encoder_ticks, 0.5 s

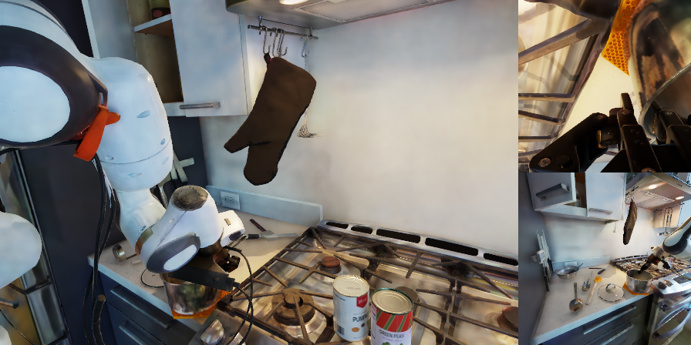R joints -80 32 65 -156 -10 190 -34, 498 0 96, 45 33 -83, -38 91 16, 17. Camera 5 -572 564, 75 61 -26, 61 -78 -8
1139,2408,2783,276,1931,4211,1661,17

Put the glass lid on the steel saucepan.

1153,2430,2776,291,1931,4235,1654,44
